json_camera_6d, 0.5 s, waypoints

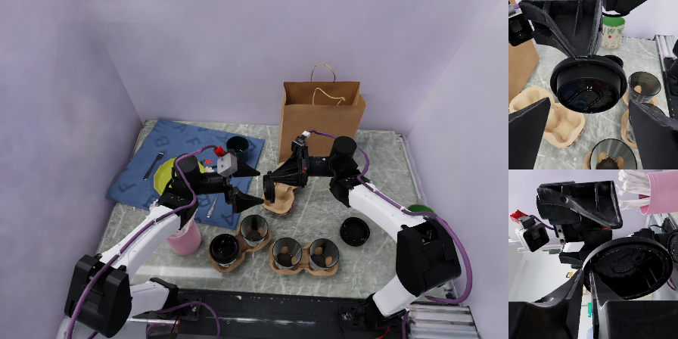R 54 16 758, -100 -2 4, 2 64 77, 9. L 8 44 768, 99 -9 8, 12 81 -58, 86. Camera 935, 0 -56 -83
{"right": {"position": [0.054, 0.016, 0.758], "rotation": [0.045, -0.768, 0.639, 0.017, 0.641, 0.768], "gripper": 0.009}, "left": {"position": [0.008, 0.044, 0.768], "rotation": [0.012, -0.583, -0.812, 0.123, 0.807, -0.578], "gripper": 0.086}}

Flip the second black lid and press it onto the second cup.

{"right": {"position": [0.054, 0.016, 0.758], "rotation": [0.054, -0.769, 0.637, 0.017, 0.639, 0.769], "gripper": 0.007}, "left": {"position": [0.024, 0.041, 0.771], "rotation": [0.005, -0.598, -0.801, 0.108, 0.797, -0.594], "gripper": 0.087}}
